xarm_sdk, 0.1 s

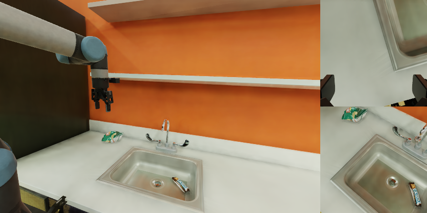R 399 4 318, 7 0 -100, -27 -96 -2, 85. Camera -128 -468 456, 94 30 -17, 31 -95 5
arm.set_servo_cartesian([398.9, 4.3, 317.9, -179.0, -3.7, -15.6])
arm.set_gripper_position(849)

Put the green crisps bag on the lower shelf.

arm.set_servo_cartesian([462.9, 16.0, 289.1, -181.2, -6.6, 6.9])
